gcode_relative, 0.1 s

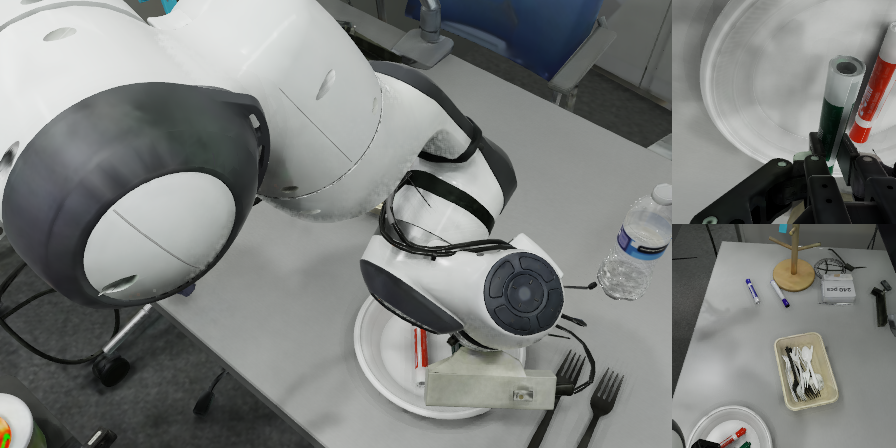R 607 -117 59, 38 32 -87, -63 78 2, 17. Camera 107 -338 841, 50 43 -75, 65 -76 0

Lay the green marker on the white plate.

G91 G1 X0.0 Y-0.1 Z-4.2 A0.0 B0.0 C0.0 S0.0
